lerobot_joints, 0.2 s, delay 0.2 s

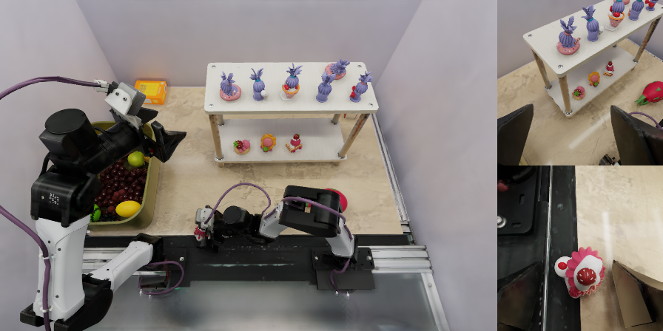R joints 76 118 43 53 -12 -4, 84 165 20, 2 93 -36, 100 -3 -1, 80. L joints -14 52 93 -49 24 4, 209 184 471, 78 -61 -15, -62 -79 0, 86. Camera -167 9 954, 49 -1 -87, -1 -100 1
{"right_j1.pos": 75.5, "right_j2.pos": 117.7, "right_j3.pos": 43.0, "right_j4.pos": 53.5, "right_j5.pos": -12.0, "right_j6.pos": -4.2, "right_grip.pos": 93, "left_j1.pos": -13.7, "left_j2.pos": 52.3, "left_j3.pos": 92.9, "left_j4.pos": -49.2, "left_j5.pos": 24.2, "left_j6.pos": 3.8, "left_grip.pos": 100}

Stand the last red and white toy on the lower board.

{"right_j1.pos": 75.8, "right_j2.pos": 117.7, "right_j3.pos": 43.8, "right_j4.pos": 53.9, "right_j5.pos": -11.3, "right_j6.pos": -4.3, "right_grip.pos": 94, "left_j1.pos": -13.7, "left_j2.pos": 52.3, "left_j3.pos": 92.9, "left_j4.pos": -49.2, "left_j5.pos": 24.2, "left_j6.pos": 3.8, "left_grip.pos": 100}
